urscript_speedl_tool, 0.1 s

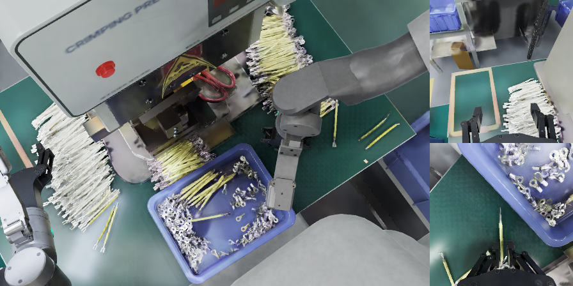R 125 1049 239, 0 100 -1, -99 0 14, 12. L -319 923 187, -35 55 76, 90 -2 43, 72. Camera 1070, 0 97 23, 100 0 0

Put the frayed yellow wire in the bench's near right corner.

speedl(in_tool([0.002, -0.001, 0.016, 0.00, 0.00, 0.00]), a=5) # right
rq_move(216) # right
speedl(in_tool([0.000, 0.000, 0.000, 0.00, 0.00, 0.00]), a=5) # left
rq_move(0) # left
